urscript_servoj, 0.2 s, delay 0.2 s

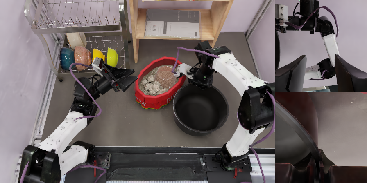R joints 18 101 84 -66 -6 -61, 322 -214 109, 6 14 -99, 98 -19 3, 5. L joints -16 58 28 38 36 -97, 269 97 302, 62 -78 11, -2 12 99, 40. Camera -160 36 950, 48 5 -88, 3 -100 -4
servoj([0.3097, 1.7652, 1.4595, -1.1550, -0.1010, -1.0687]) # right
rq_move(240) # right
servoj([-0.2782, 1.0096, 0.4972, 0.6553, 0.6261, -1.7010]) # left
rq_move(135) # left

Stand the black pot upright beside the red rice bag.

servoj([0.3055, 1.7566, 1.4564, -1.1990, -0.1101, -1.0765]) # right
rq_move(255) # right
